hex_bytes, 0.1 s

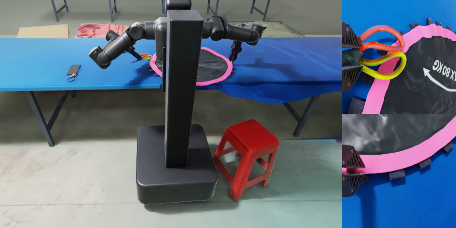R 564 838 1845, -1 93 37, 100 2 -1, 10. L -243 800 1751, 46 75 47, 71 1 -71, 31. Camera 894, 2 62 78, 100 -3 0

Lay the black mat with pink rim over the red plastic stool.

7908B97D57E37F682FFFF800800800800800800FFF
